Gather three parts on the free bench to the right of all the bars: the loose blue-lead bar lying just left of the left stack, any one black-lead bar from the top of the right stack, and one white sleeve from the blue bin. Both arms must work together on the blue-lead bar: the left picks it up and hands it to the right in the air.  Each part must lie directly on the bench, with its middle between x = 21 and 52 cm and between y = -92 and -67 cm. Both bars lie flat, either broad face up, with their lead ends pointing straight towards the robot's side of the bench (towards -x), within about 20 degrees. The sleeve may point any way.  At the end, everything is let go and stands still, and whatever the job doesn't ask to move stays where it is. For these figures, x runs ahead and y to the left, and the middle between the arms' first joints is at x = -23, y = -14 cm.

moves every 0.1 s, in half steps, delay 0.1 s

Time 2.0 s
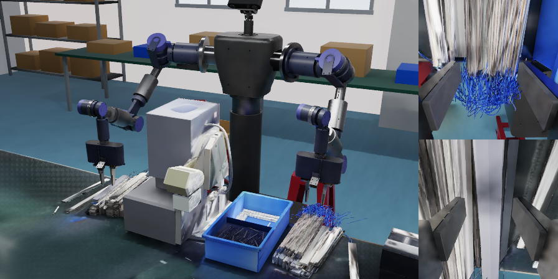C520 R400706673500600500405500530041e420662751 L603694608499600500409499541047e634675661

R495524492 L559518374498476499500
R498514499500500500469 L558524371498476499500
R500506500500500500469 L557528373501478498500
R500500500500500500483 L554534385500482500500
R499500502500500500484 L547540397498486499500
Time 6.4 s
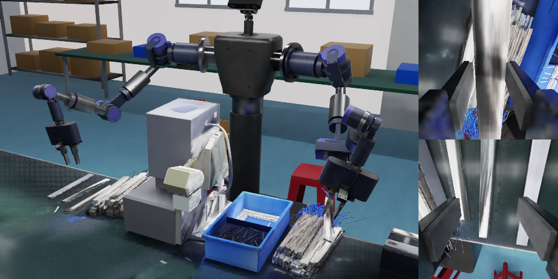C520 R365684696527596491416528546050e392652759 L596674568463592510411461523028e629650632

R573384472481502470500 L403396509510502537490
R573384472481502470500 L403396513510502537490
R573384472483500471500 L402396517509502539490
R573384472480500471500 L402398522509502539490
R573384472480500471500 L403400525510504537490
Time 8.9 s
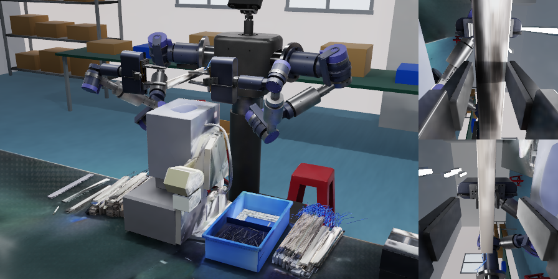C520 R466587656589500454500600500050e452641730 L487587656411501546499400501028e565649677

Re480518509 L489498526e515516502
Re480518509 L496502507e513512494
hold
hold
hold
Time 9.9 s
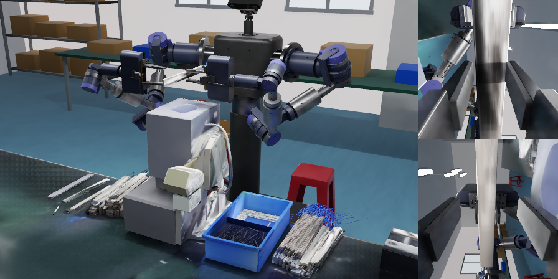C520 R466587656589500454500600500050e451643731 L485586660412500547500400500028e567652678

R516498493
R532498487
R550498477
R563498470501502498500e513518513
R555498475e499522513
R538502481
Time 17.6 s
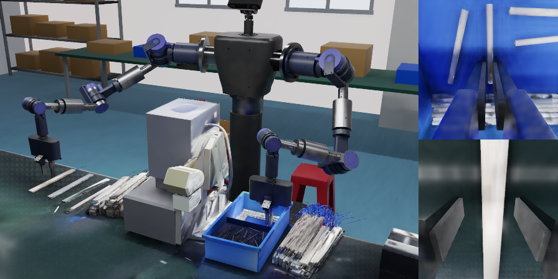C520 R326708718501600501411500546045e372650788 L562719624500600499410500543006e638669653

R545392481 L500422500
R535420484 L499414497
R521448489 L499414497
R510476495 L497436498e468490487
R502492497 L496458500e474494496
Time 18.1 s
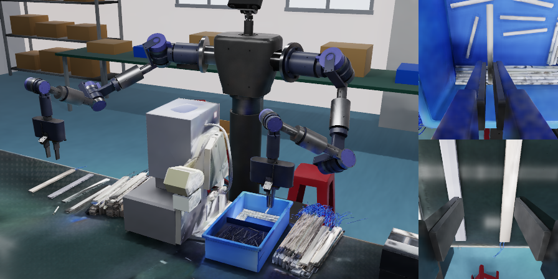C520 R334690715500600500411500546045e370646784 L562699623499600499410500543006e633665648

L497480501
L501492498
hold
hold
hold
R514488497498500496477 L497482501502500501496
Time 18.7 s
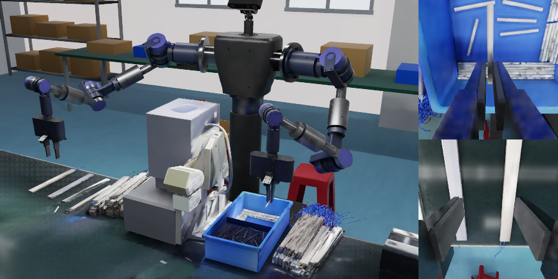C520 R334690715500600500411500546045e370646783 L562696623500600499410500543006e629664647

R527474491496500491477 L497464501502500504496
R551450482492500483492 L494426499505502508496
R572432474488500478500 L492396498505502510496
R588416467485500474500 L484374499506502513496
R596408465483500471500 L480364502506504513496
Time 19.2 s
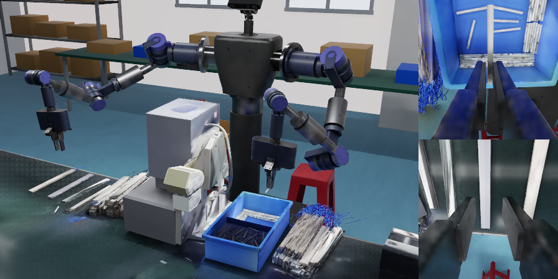C520 R349675710517598493413518546023e372645778 L560676624493600504410492544005e622658642

R597404464482500468500 L472360507507504519496
R599406465482500468500 L468360511509502520496
R600404463482500468500 L462362516510502522496
R600404463482498468500 L455364519510504525496
R599404465480498467500 L448368524512502526496e458422465
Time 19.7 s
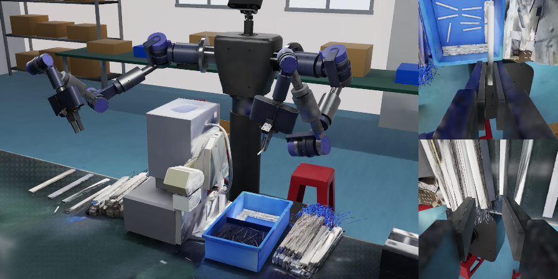C520 R375650701545587477424550542023e379643765 L551639627474596513415472544005e604642635

R599404465480500467500 L440372529514502527496e473420464
R599404465480500467500 L436378531514502530496
R601404466479498469500 L430380537516502531496
R602404464481498470500e546494451 L418390546516500531496
R602404464482498468500e548496457 L410400551516500531496e462462505
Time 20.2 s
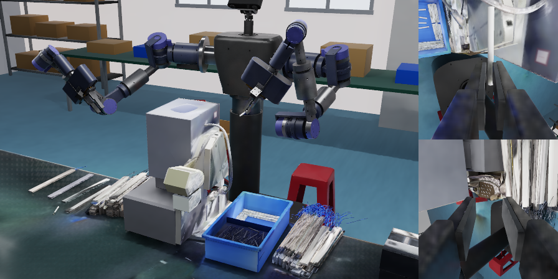C520 R402625692568564464444577532023e393642749 L533608637450583526426444538005e591627632

R603412462483498471500 L401418559514502530496e460476515
R607416460483498471500 L394432562514500527496
R612422456483500473500 L387450569513500524496
R614428452485500474500e575510466 L384464570511500521496
R617438450487498476500e577514474 L394480566508500517496
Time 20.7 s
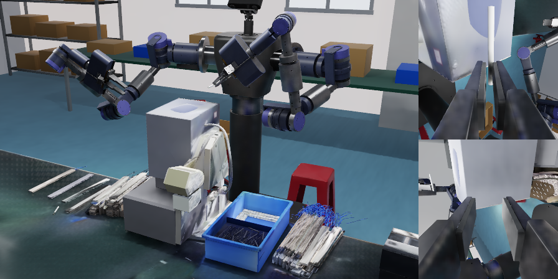C520 R430603681581539456466592519023e412642738 L505591653432565535443424530005e579623639

R619446448486498477500 L401492561508500514496
R621456445488500481500 L430500546505502510496
R622462443490500482500 L455502531503502507496
R613472445492498483500 L478500512
R604482449494498487500 L493500503e515498483
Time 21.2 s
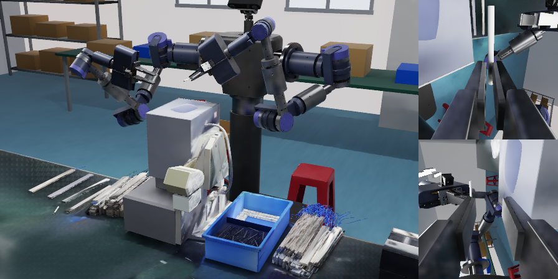C520 R460591666587519454484598509023e432645733 L488590664427557538450418527005e572626646

R576490464495500492500 Le521496478
R550494477496500495500
R523498489
R507500497
hold
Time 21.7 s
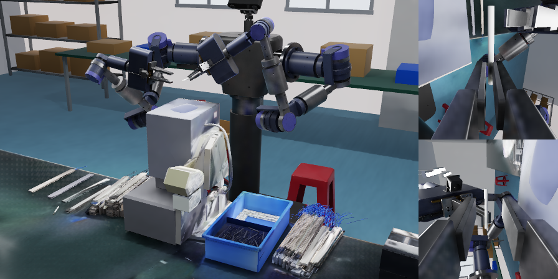C520 R472589660587514453488599506023e443646733 L488590664427557538450418527005e574626644

hold
R513500494
R526500488
R541500478
R552502473501502498500
R546504479e509508505
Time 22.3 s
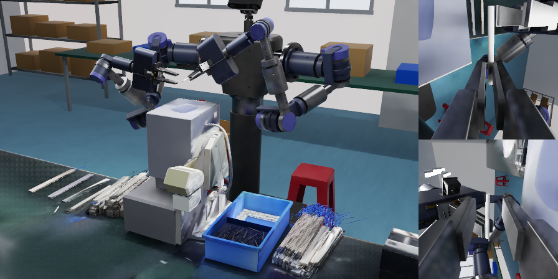C520 R479590656587513453488599507023e446647733 L488590664427557538450418527005e574626644

R534504483e497508505
R515504491502500501477
R504500498500500500477
R500500500500500500495
hold
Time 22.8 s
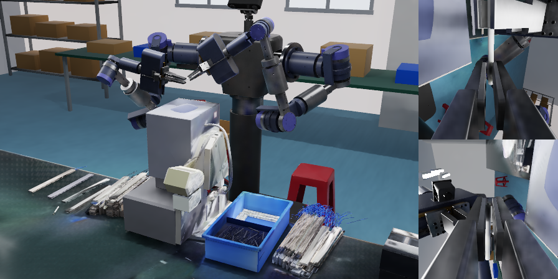C520 R484591654587514453488599507005e447648734 L488590664427557538450418527005e574626644

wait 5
L500500500500500500520
L500500500500500500520
L500500500500500500509
hold
hold
hold
R483500508 L517496492
R466502517501500503496 L531490484
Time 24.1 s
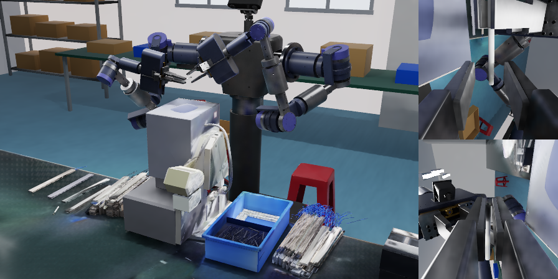C520 R483590654587514453488599507005e445648734 L489590664427557539450418527025e575626643

R431506533503500507496 L560480467
R402510545505500510496 L585472454
R381518552506500513496 L594470447
R374524556506500513496 L592470449
R371534557508500514496 L570476463
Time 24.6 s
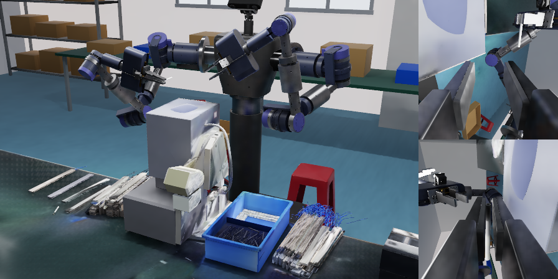C520 R458595666586524454479597512005e429646735 L510584652427557539450418527025e582623636

R372542555510500518496 L545484476
R374550552511500521496 L522492488
R377556551510500522496 L505498496
R381568549513502524496
R383576545515502526496
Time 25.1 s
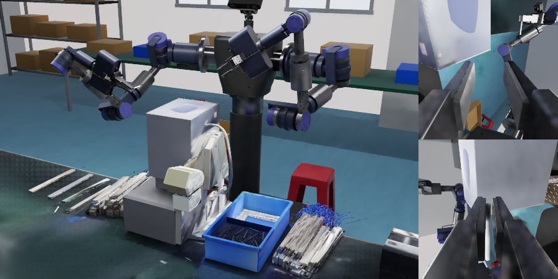C520 R426608680579544458461590520005e405644743 L515582649427557538450418527025e585621633

R389586542517500527496
R392590542515500528496
R397598538516502531496e423504572
R401604535518502532496e431504575
R401606535520502533496
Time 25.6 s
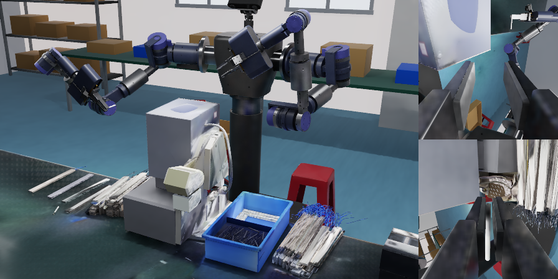C520 R398634691563570467438572532005e386644758 L515582649427557538450418527025e585621633

R403606536520502533496
R404606535520502533496
R404608535520502533496
R405606536518500532496
R405606536518500532496
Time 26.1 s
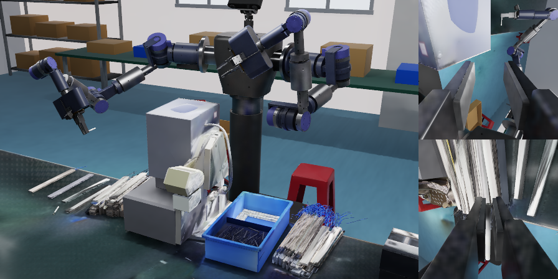C520 R373662699538590480420544542005e375645773 L515582649427557538450418527025e585621633

R404606535518502532496
R403606536518502532496
R407606537519500530496
R408608535517500529496
R420616531513500524496
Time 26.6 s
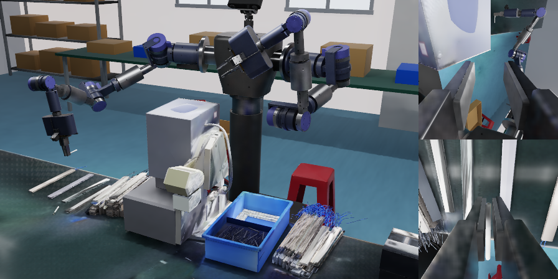C520 R348690708511599494412512546005e371648784 L515582649427557538450418527025e585621633

R433624529512500519496e514530523
R456614522509502512496e519530514
R476604513504502505496
R486572508
R494546506
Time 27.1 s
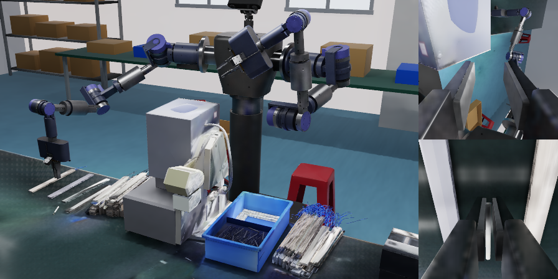C520 R336717713501600501412501548005e374653788 L515582649427557538450418527025e585621633

R499528502
R502522501
R500512500500498500518
R500504500500498500518
R500502500500500500507
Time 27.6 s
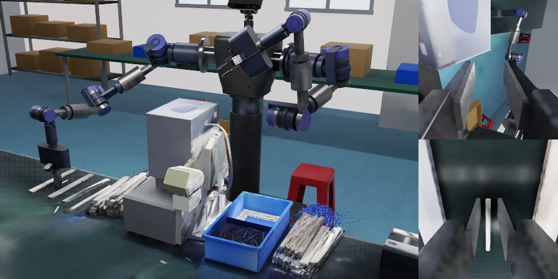C520 R336721713501600500412501547023e375654789 L515582649427557538450418527025e585621633

hold
hold
hold
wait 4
R500482500
R500464500
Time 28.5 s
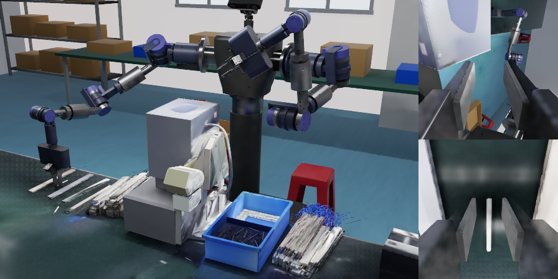C520 R336721713501600500412501547023e374653789 L515582649427557538450418527025e585621633

R500430500500500500530
R498402499499500502530
R497392498499500502513
R498394499
R499420497
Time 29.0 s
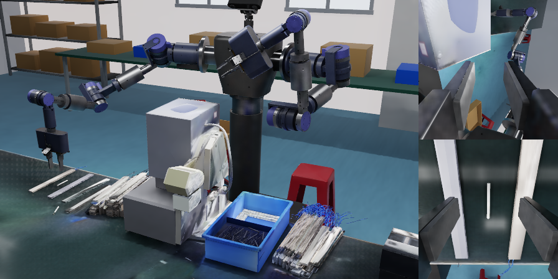C520 R336698713500600501412500547053e371648787 L515582649427557538450418527025e585621633

R499446497
R498474499
R498492499
hold
hold
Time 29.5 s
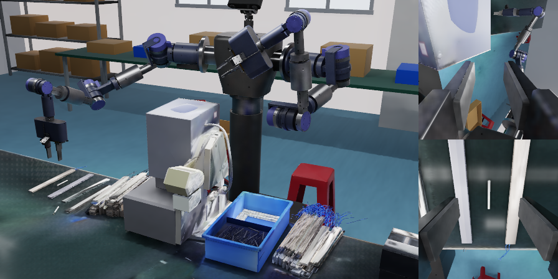C520 R336691712500600500412500547053e369645785 L515582649427557538450418527025e585621633

hold
hold
hold
hold
hold
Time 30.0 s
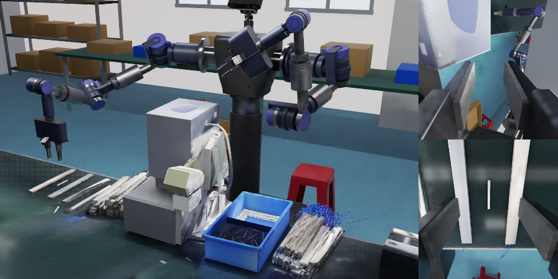C520 R336691712500600500412500547053e369645785 L515582649427557538450418527025e585621633

hold
hold
hold
hold
hold
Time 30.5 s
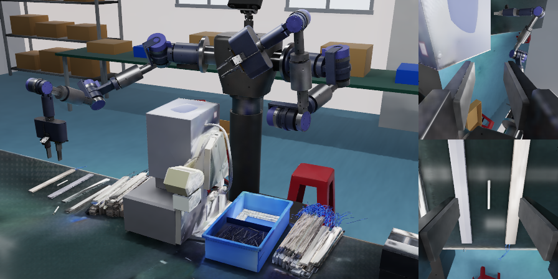C520 R336691712500600500412500547053e369645785 L515582649427557538450418527025e585621633

done
